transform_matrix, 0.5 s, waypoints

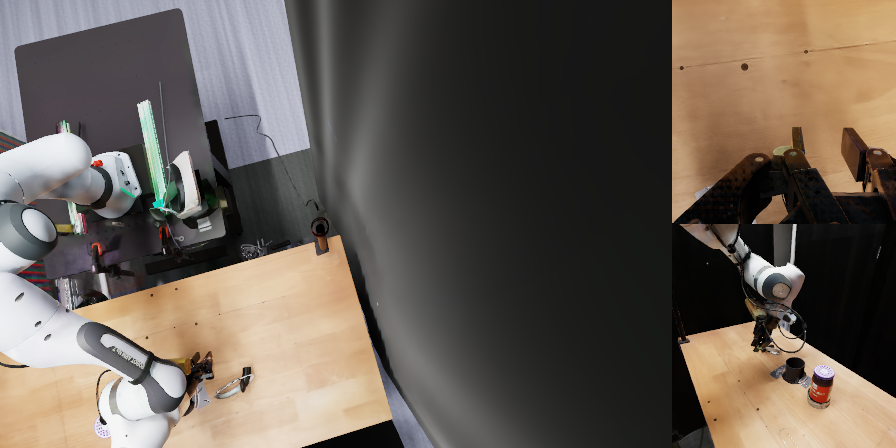R 546 243 109, -40 19 -89, 13 98 16, 34. Camera 452 654 1256, -18 4 -98, 21 98 0
matrix: -0.906 0.128 -0.404 0.546 0.051 0.980 0.194 0.243 0.420 0.155 -0.894 0.109; gripper: 0.034

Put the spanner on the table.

matrix: -0.799 -0.500 -0.333 0.448 -0.532 0.846 0.006 0.230 0.279 0.182 -0.943 0.107
